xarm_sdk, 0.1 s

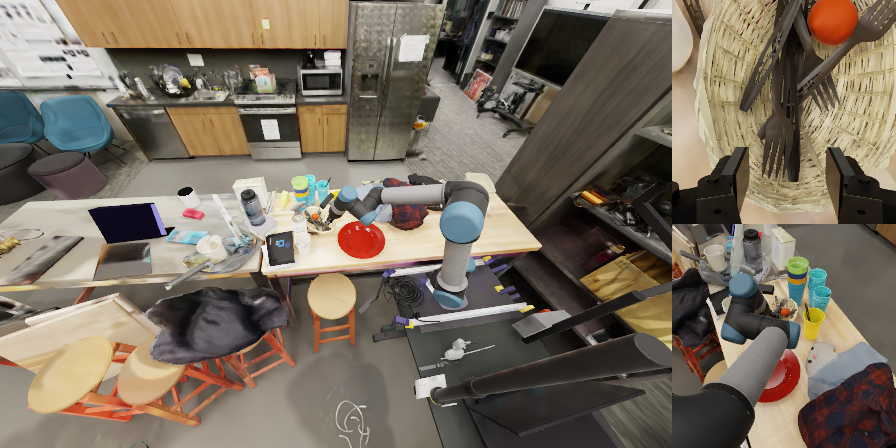R 564 -351 106, 26 -32 -91, -65 -76 8, 42. Camera 662 436 980, -11 -65 -75, -99 16 0
arm.set_servo_cartesian([564.1, -350.8, 106.1, 175.1, -24.0, -38.7])
arm.set_gripper_position(418)

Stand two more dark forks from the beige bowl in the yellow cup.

arm.set_servo_cartesian([565.7, -352.5, 100.5, 175.9, -23.6, -39.0])
arm.set_gripper_position(359)
